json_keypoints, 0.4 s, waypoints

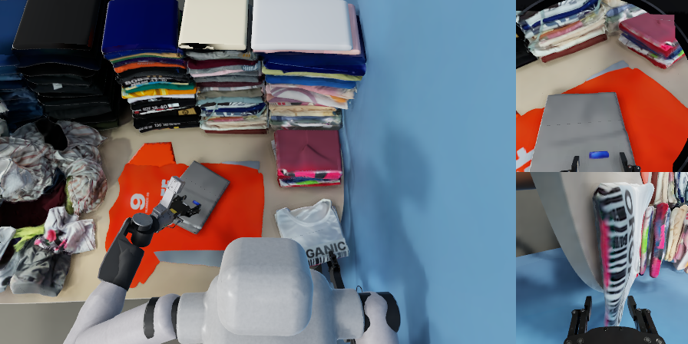R 200 -248 15, 91 8 -40, 40 3 92, 51. L 404 261 87, 58 -41 -71, -57 -82 0, 59. Camera -32 32 1252, 43 -2 -90, -2 -100 1
{"right": {"points": [90.2, -257.2, 62.4, 185.8, -249.1, -18.0, 214.1, -246.8, 47.4]}, "left": {"points": [334.4, 309.6, 172.4, 380.9, 228.5, 87.3, 426.5, 293.5, 87.3]}}

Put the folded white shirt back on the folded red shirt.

{"right": {"points": [106.4, -255.6, 60.9, 201.7, -247.6, -20.1, 230.5, -245.1, 46.3]}, "left": {"points": [334.4, 309.7, 171.9, 381.0, 228.1, 87.1, 427.1, 293.6, 87.3]}}
